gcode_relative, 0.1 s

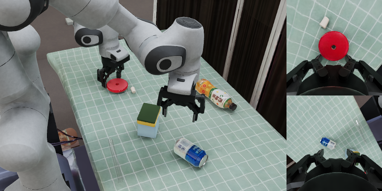R 449 -215 200, 0 0 -100, -81 58 0, 85. L 353 279 17, 0 -1 -100, -89 -46 1, 81. Camera 77 -880 901, 27 73 -63, 94 -35 0

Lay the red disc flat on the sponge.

T1 G91 G1 X0.0 Y0.0 Z0.0 A0.0 B0.0 C0.0 S85.0
T2 G91 G1 X-0.2 Y-0.3 Z-0.5 A0.0 B0.0 C0.0 S66.0
